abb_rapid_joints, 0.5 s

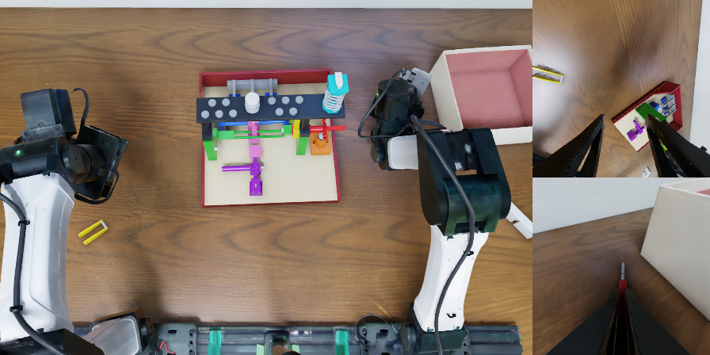R joints 6 128 61 34 28 18, 524 -284 14, 77 -41 -50, -47 -88 1, 9. L joints 12 78 65 -56 9 -56, 303 291 171, 38 -7 -92, 85 -37 38, 52. Camera 24 27 900, 32 0 -95, 0 -100 0
T_ROB_R: MoveAbsJ [5.9,128.5,60.8,33.8,28.2,18.5], vmax, fine, tool0;
T_ROB_R: g_MoveTo 8.9;
T_ROB_L: MoveAbsJ [11.6,77.6,64.7,-55.7,9.2,-56.0], vmax, fine, tool0;
T_ROB_L: g_MoveTo 52.4;

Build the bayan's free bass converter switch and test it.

T_ROB_R: g_MoveTo 0.0;
T_ROB_L: MoveAbsJ [21.2,83.6,59.8,-60.2,-2.2,-87.6], vmax, fine, tool0;
T_ROB_L: g_MoveTo 53.5;
